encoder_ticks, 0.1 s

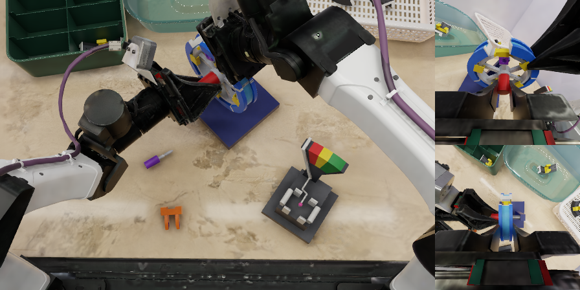R joints 38 103 102 -46 -4 -4, 361 -6 231, 49 48 -73, 69 -72 -1, 30. L joints -29 97 33 64 18 -36, 352 24 158, 68 -74 -1, -59 -55 60, 24. Camera -2 -2 848, 33 1 -94, 1 -100 -1
2485,3217,3210,1529,2006,2007,30,1715,3152,2427,2771,2256,1637,24

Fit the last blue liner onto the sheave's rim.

2486,3222,3227,1497,2010,2007,16,1718,3153,2428,2766,2259,1610,9
